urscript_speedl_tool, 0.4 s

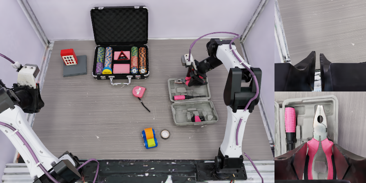R 229 896 571, -70 71 -6, -8 1 100, 47. L -372 697 357, 10 75 65, 99 0 -15, 10. Camera 971, -2 87 49, 100 2 0

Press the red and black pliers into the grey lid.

speedl(in_tool([-0.013, -0.004, 0.010, 0.02, 0.01, -0.01]), a=5) # right
rq_move(164) # right
speedl(in_tool([0.000, 0.000, 0.000, 0.00, 0.00, 0.00]), a=5) # left
rq_move(229) # left
